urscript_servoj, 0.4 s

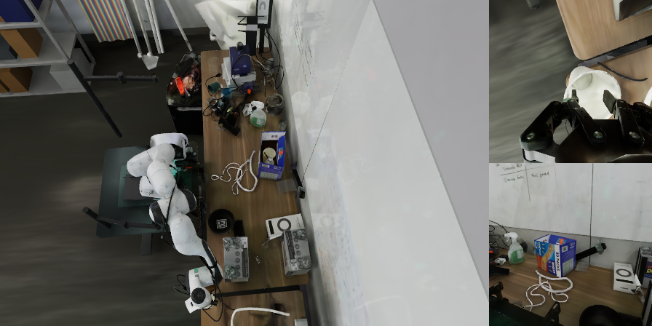R joints -62 64 -10 -77 16 141 29, 232 -673 107, 1 0 -100, 94 -33 1, 50. Camera 450 -806 2053, 2 45 -89, 100 -7 -1
servoj([-1.0873, 1.1239, -0.1807, -1.3516, 0.2846, 2.4638, 0.5143])
rq_move(112)

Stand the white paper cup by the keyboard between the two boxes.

servoj([-1.0810, 1.0814, -0.1867, -1.3890, 0.2820, 2.4508, 0.5143])
rq_move(108)
